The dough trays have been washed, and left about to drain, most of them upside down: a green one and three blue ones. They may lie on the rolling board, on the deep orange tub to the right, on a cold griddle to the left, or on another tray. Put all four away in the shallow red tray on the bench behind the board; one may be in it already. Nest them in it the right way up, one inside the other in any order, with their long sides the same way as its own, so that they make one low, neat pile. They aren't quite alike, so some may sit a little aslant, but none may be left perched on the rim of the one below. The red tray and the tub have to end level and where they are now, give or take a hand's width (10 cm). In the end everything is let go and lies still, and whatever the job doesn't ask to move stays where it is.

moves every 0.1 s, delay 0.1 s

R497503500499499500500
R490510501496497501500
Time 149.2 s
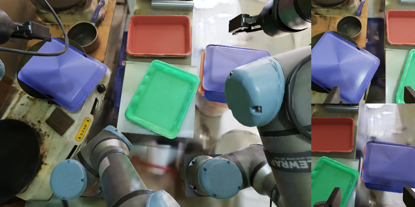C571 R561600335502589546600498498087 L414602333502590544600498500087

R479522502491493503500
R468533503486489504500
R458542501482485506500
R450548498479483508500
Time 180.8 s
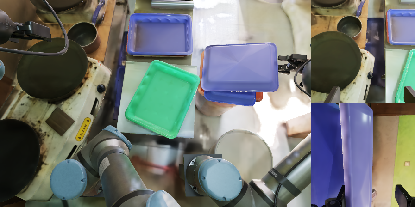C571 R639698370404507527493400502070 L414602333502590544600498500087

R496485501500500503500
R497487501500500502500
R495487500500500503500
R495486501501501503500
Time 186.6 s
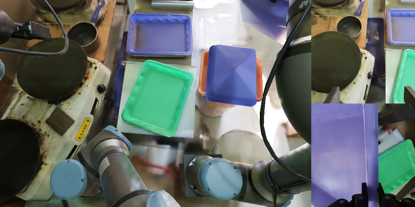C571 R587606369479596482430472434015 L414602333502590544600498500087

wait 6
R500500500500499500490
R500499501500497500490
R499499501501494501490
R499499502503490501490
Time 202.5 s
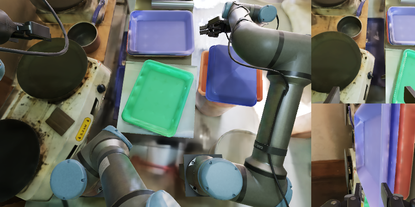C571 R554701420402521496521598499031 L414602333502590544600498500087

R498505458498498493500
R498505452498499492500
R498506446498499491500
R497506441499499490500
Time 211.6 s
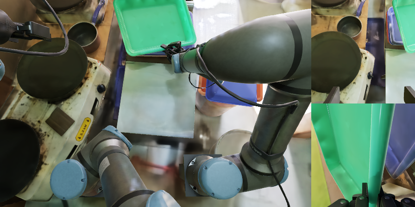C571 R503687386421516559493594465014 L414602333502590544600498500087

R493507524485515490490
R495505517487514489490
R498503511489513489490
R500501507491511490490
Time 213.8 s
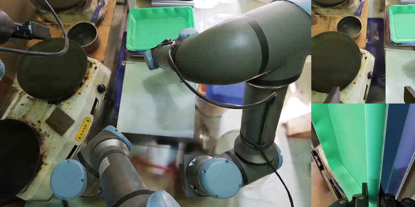C571 R500704397451551571499581441014 L414602333502590544600498500087

R501502499
R501502499
R501502499
R501502499
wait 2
R500498498500500499524
R500495497500500499524
R499494492500500500524
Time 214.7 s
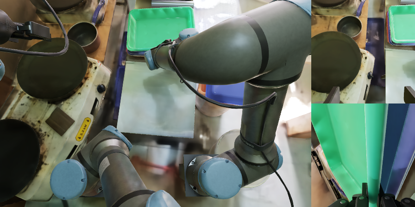C571 R500704397452552571500580441019 L414602333502590544600498500087

R499493489501500500513
R498495487
R499495489
R498495491
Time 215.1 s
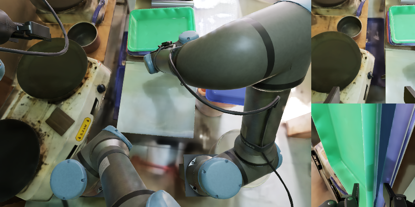C571 R500703392452552570500580441037 L414602333502590544600498500087

R499495491
R499495493
R499496493
R499496497
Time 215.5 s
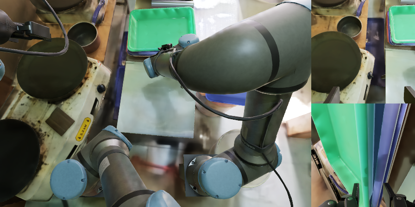C571 R500703389452552570500580441037 L414602333502590544600498500087

R498491497
R499486498
R499482496
R499482496
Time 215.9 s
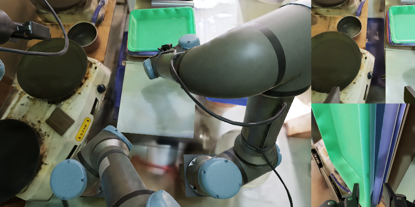C571 R500700387452552571500581441037 L414602333502590544600498500087

R499487497
R499492500
R499497501
R499497501
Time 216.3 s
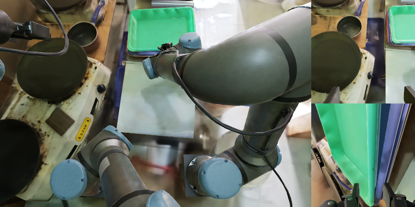C571 R500697386452552571500581441037 L414602333502590544600498500087

R499497502
R499497502
R499498501
hold
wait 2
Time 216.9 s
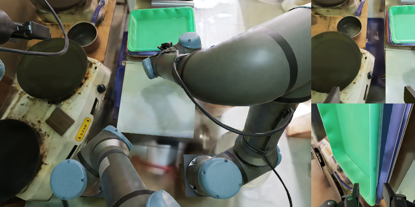C571 R500696386452552571500581441037 L414602333502590544600498500087

hold
R508499504
R530497514
R559494526499500499500
R583491530
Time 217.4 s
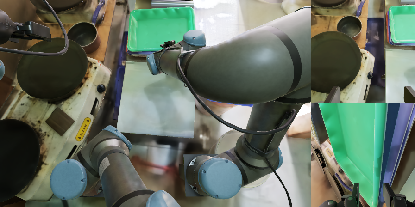C571 R506695389452552571500581441037 L414602333502590544600498500087

R593487526
R586486517500500501500
R560490509
R529496503
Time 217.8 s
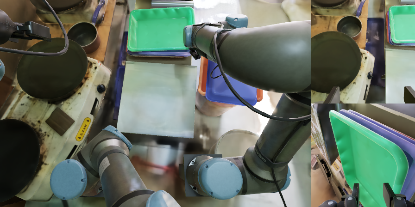C571 R534690397452552571500581441037 L414602333502590544600498500087

R507500501
hold
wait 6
R500506502
R500512503
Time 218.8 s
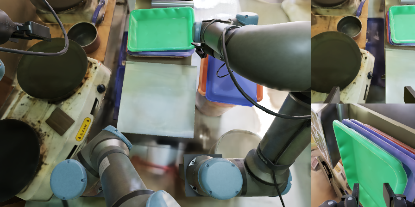C571 R541690398452552571500580441037 L414602333502590544600498500087

R500515505
R500510503
R499510502
R498511501
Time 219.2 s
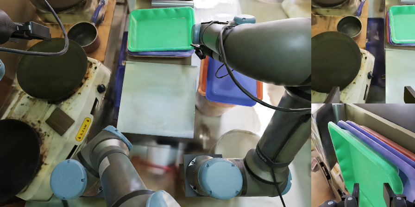C571 R541694400452552570500580441037 L414602333502590544600498500087

R498512501
R498509500
R499506499
R501498498
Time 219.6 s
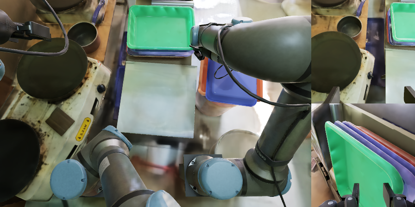C571 R541697400452552571500581441037 L414602333502590544600498500087

R503492496
R505486495
R506484495
R506483495
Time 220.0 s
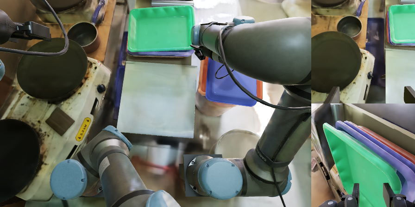C571 R542695399452552570500580440037 L414602333502590544600498500087

R505483496
R504487497
R503492498
R501496500
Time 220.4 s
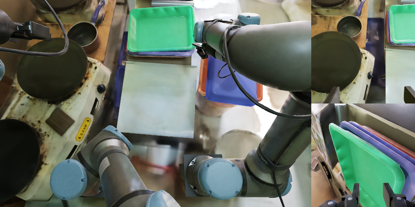C571 R543690398452552570500580440037 L414602333502590544600498500087

R501498500
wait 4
R500499508
R500500528
R499502553
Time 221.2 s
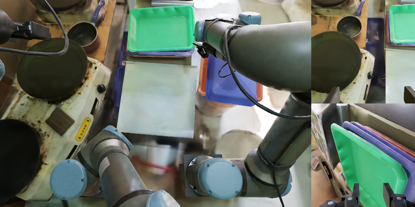C571 R543689400452552571500581441037 L414602333502590544600498500087

R499505569
R499507571
R499508561
R499507540
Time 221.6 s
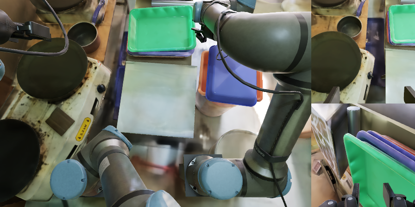C571 R543690424452552571500581441037 L414602333502590544600498500087

R499505517
R499504503
R499503500
R499503500
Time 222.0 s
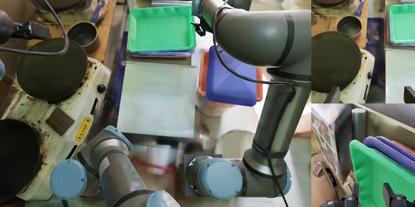C571 R543691431452552571500581441037 L414602333502590544600498500087

R500503500
R500502500
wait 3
R500503500
R500505500
R500507500
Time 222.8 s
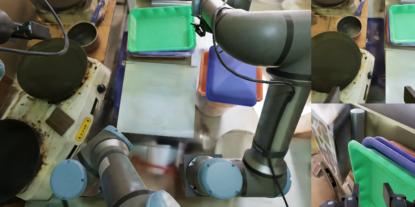C571 R543692431452552571500580441037 L414602333502590544600498500087

R500506500
R500506500
R500505500
R500504500
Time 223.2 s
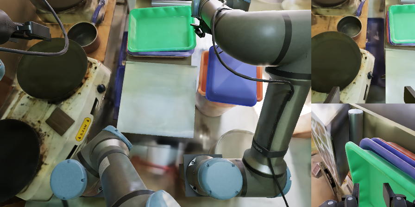C571 R543693431452552570500580441037 L414602333502590544600498500087

R499503499
R499503499
R499504499
R500504500
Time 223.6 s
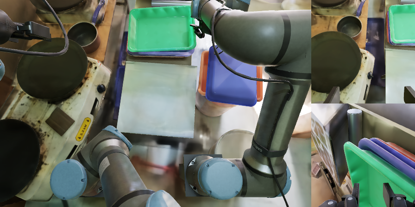C571 R543694431452552571500581441037 L414602333502590544600498500087

R499504499
R499504499
R499503499
R500503500
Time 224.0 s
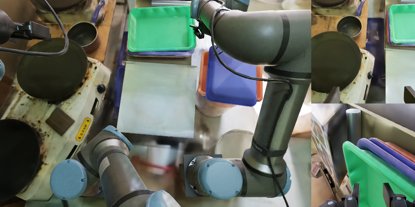C571 R543696431452552571500581441037 L414602333502590544600498500087

R500504500
R500504499
R500504500
R499503499
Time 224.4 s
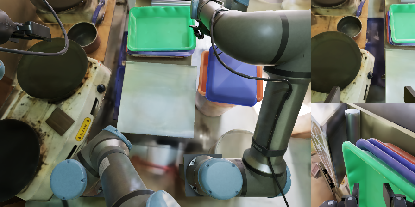C571 R542697431452552571500581441037 L414602333502590544600498500087

R499503500
R500502500
hold
hold
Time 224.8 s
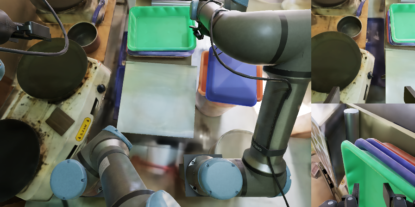C571 R542697431452552570500580441037 L414602333502590544600498500087

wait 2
R503491496
R508475489
R510467486
R506477491
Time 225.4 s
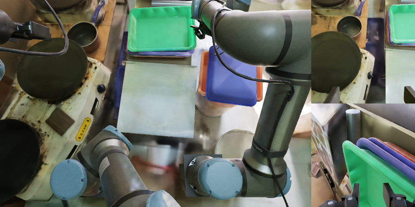C571 R544693429452552570500580440037 L414602333502590544600498500087

R501491497
R499498500
R500498500
R500498500
R499498500
R500498500
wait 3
R501503503
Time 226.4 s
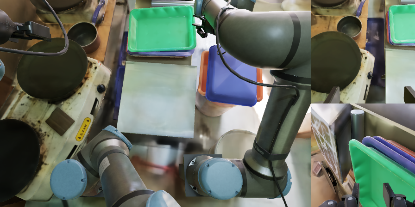C571 R545689427452552571500580441037 L414602333502590544600498500087

R503506506
R504509508
R504510507
R503509507
R503509506
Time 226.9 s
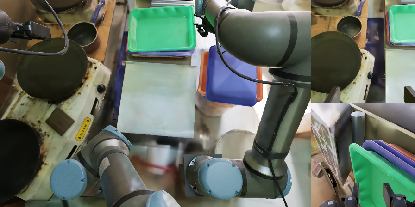C571 R546691430452552571500581441037 L414602333502590544600498500087

R503508505
R503508504
R502507504
R502507503
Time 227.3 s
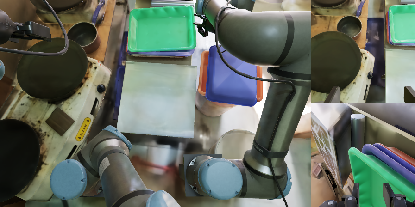C571 R547693432452552571500581441037 L414602333502590544600498500087

R502507503
R502506503
R501506502
R500506500
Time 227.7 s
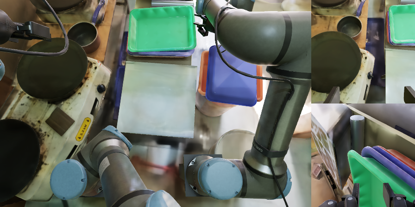C571 R548694434452552571500581441037 L414602333502590544600498500087

R499507499
R499507499
R499507499
R498507499
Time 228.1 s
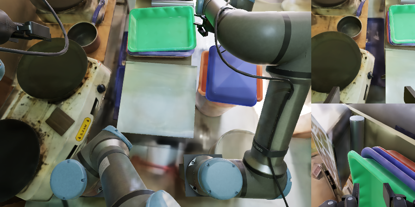C571 R548695434452552571500581441037 L414602333502590544600498500087

R498507499
R498508499
R498508498
R498508498
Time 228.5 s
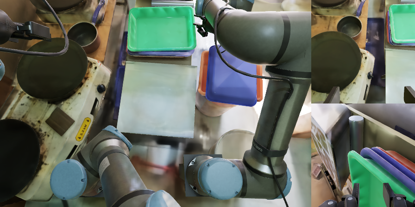C571 R547696434452551571500581441037 L414602333502590544600498500087

R497507498
R498507499
R498507499
R498507499
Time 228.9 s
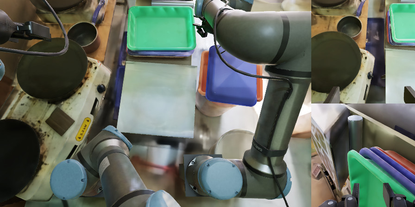C571 R547697434452552571500581441037 L414602333502590544600498500087

R498506499
R498505499
R499505499
R499505498
R499505498
R499505499
R499504499
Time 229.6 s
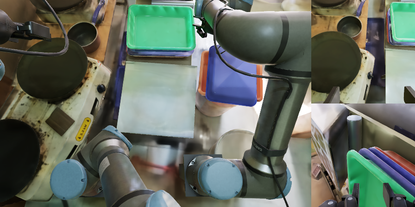C571 R547697434452552571500581441037 L414602333502590544600498500087

R499504499
R499503499
R499503499
R499503499
R499503499
R499503499
R499503499
R499503499
R499502499
R499502499
R499502499
R499502499
R499502499
R499502499
R499502499
R500491498
R502469494
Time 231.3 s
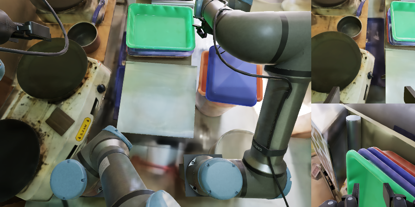C571 R547698434452552571500581441037 L414602333502590544600498500087

R503459492
R503471495
R502491498
hold
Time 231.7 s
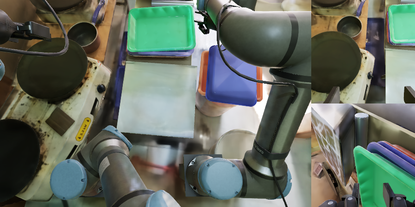C571 R547688431452552570500580440037 L414602333502590544600498500087

hold
R501498500
R501498500
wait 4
R505502498
R517506491501501502500
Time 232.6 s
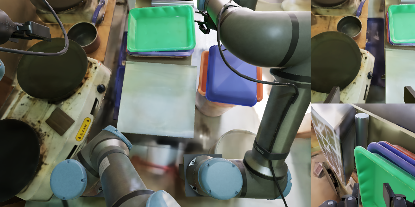C571 R547687431452552570500580441037 L414602333502590544600498500087

R535513480502503503500
R551520466502505505500
R564523453503506506500
R570525438504507507500
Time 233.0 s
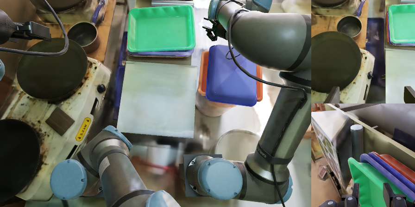C571 R561693423453548574494582443037 L414602333502590544600498500087

R572525424506508507500
R568524410507509507500
R560521400507509507500
R548516393507509507500
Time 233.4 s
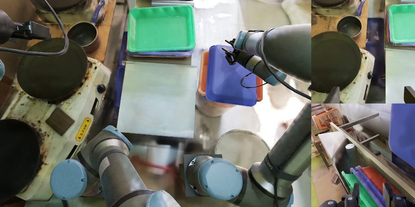C571 R587702393457538582481585450037 L414602333502590544600498500087

R535511390508508506500
R521507392508508505500
R507502398507507504500
R497498408506507503500
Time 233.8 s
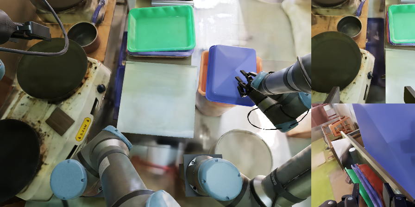C571 R599706353463527589470587462037 L414602333502590544600498500087

R490495420506506502500
R486495436505505501500
R487495453504503501500
R491496473
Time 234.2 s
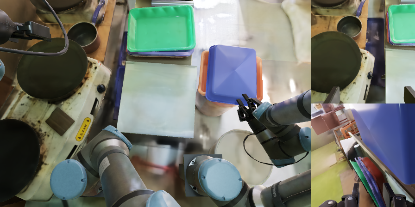C571 R596704325469519593465589470037 L414602333502590544600498500087

R496498489
R499500498
hold
hold
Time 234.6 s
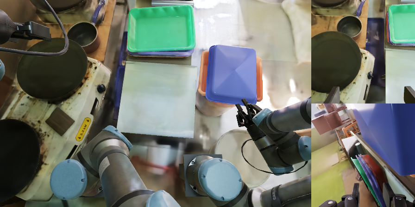C571 R594703320470518594465589472037 L414602333502590544600498500087

hold
R501502500
R503507502501501498500
R505514504503501496500
R507520505505501494500
R508525505506500493500
R509528505507500491500
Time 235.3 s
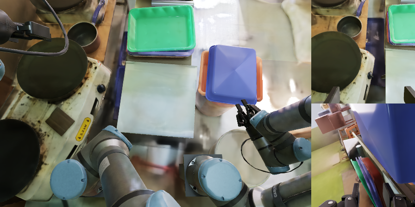C571 R596709321472515595470592476037 L414602333502590544600498500087

R509531505508501490500
R507532503508501490500
R505532501508501490500
R503530500508501490500
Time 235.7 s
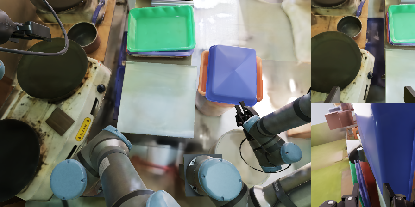C571 R599720323474509596481597486037 L414602333502590544600498500087

R501527498508501490500
R500523498507501492500
R499519497506501493500
R498515497504501495500
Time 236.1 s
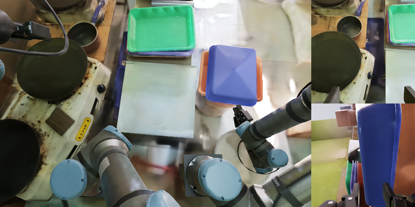C571 R599729322476502597493600496037 L414602333502590544600498500087

R499509498503500496500
R500504499
hold
hold
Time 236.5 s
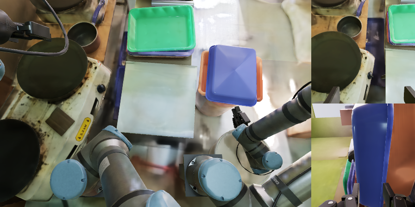C571 R599732322476500597498600499037 L414602333502590544600498500087

hold
hold
R498500506500501500535
R497500512500501500535
R495500516500500500534
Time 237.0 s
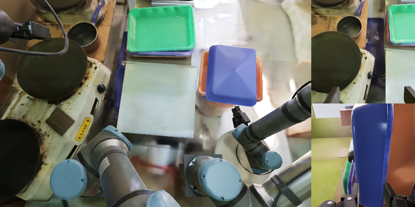C571 R599732323476500597498600499046 L414602333502590544600498500087

R496500515500499500520
R496500515500500500506
R496500516
R496499516
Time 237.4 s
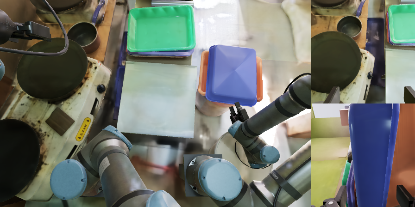C571 R597733328476500597498600499073 L414602333502590544600498500087

R495500516
R496500516
R496500516
R498493510503500499500
